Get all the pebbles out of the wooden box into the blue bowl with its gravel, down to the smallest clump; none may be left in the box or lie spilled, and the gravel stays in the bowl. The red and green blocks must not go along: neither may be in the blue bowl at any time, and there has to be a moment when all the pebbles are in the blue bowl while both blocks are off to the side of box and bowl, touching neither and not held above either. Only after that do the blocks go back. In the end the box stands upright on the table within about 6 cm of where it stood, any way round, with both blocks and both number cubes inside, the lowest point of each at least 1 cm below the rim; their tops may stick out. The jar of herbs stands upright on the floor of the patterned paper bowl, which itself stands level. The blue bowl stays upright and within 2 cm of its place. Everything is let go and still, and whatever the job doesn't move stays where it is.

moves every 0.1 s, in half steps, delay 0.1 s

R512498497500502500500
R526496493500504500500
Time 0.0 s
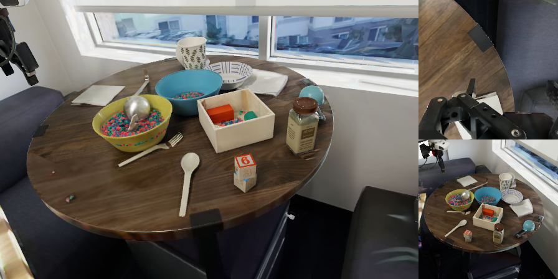C538 R380566401488599511413484547088e343459291

R554494484498508499500
R580490476498512499500
R585488476498510496500
R592486473498510496500
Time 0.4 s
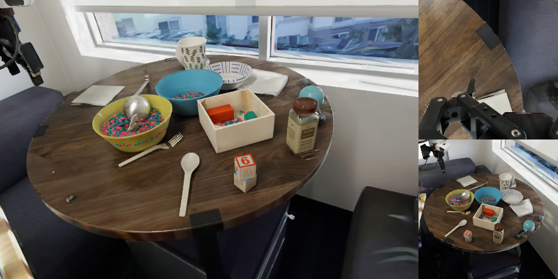C538 R388565398488599512416484552088e343459291

R595482476495510496500
R599482474495510496500
R602480474495510496500
R604482472494510498500
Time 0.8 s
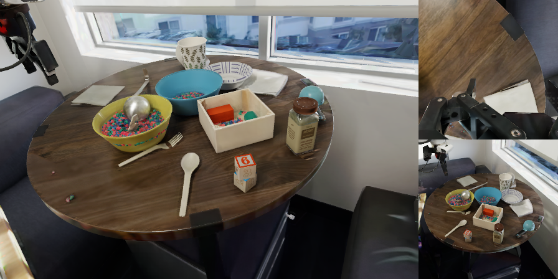C538 R401564395492599513420486558088e343458293

R605482471494510498500
R580484479494506501500
R581486478494506501500
R584484477493508499500
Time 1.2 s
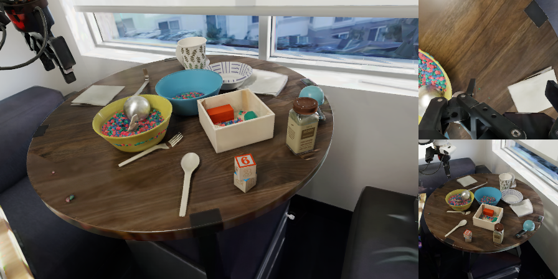C538 R413562391493599513424486563088e345457296

R596484472494508498500
R579486478494506498500
R581486475493506499500
R587486474493508499500
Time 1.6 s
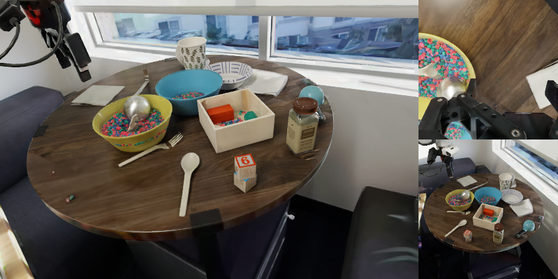C538 R423561389495599512427488567088e347456299

R598486470493510499500
R580488476494506501500
R583492476494506501500
R587492474493506499500
